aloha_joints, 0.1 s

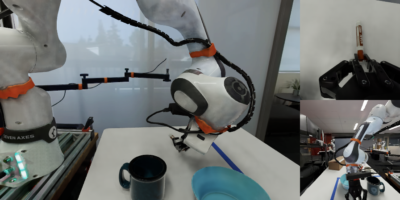R joints -18 29 17 -128 41 136 36, 469 114 42, -18 60 -78, 96 29 0, 18. Camera 339 -433 376, 0 97 -26, 100 1 2
[-0.307, 0.509, 0.304, -2.241, 0.721, 2.373, 0.623, 0.21]

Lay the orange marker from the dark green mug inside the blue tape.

[-0.295, 0.560, 0.301, -2.230, 0.732, 2.434, 0.614, 0.00]
